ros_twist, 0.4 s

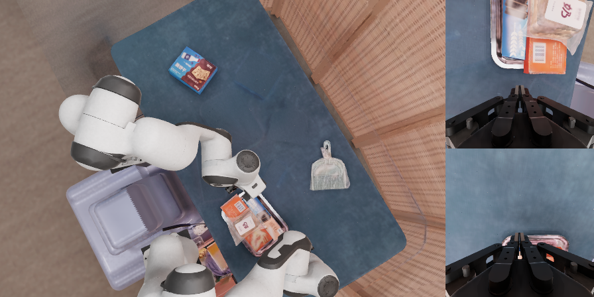R 417 -388 101, -4 13 -99, -95 -30 0, 1. L 320 -77 102, -13 -18 -98, -94 -30 18, 2. Camera 272 -45 1383, 4 9 -99, 92 -39 0

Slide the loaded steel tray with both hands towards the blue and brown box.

right_twist: {linear: {x: 0.005, y: 0.000, z: -0.085}, angular: {x: 0.00, y: -0.01, z: 0.02}}
right_gripper: {position: 0.000}
left_twist: {linear: {x: 0.004, y: 0.000, z: -0.085}, angular: {x: -0.04, y: 0.10, z: 0.02}}
left_gripper: {position: 0.000}
